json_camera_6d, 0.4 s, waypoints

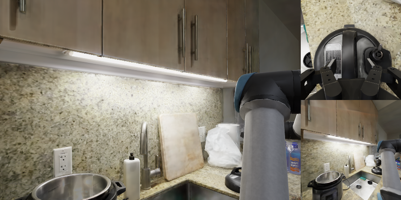R 519 340 1026, -18 93 31, 87 1 49, 58. Camera 436, 0 -100 2
{"arm": {"position": [0.519, 0.340, 1.026], "rotation": [-0.452, -0.362, 0.815, 0.873, 0.007, 0.487], "gripper": 0.058}}

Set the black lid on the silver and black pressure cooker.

{"arm": {"position": [0.514, 0.359, 1.027], "rotation": [-0.453, -0.358, 0.817, 0.873, 0.011, 0.488], "gripper": 0.058}}
